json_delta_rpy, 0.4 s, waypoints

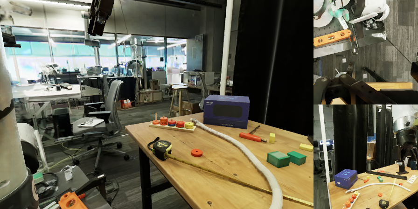R 231 137 360, -28 21 -94, 20 97 16, 81. Camera 63 -306 276, 63 75 -21, 76 -65 -2

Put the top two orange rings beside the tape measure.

{"arm": {"position": {"x": 34.6, "y": 13.5, "z": -13.5}, "rotation": {"roll": -1.3, "pitch": -1.7, "yaw": -4.9}}}
